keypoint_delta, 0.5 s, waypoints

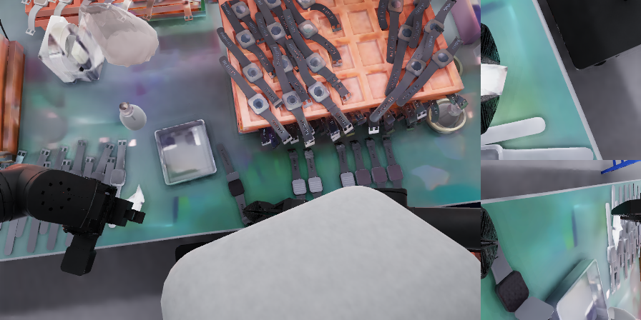R 18 867 81, -84 52 14, 17 0 99, 0. L -277 832 70, 0 100 0, -96 0 27, 30. Camera 886, 0 97 25, 100 0 0

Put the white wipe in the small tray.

R500500500 L483409647515496532489497550
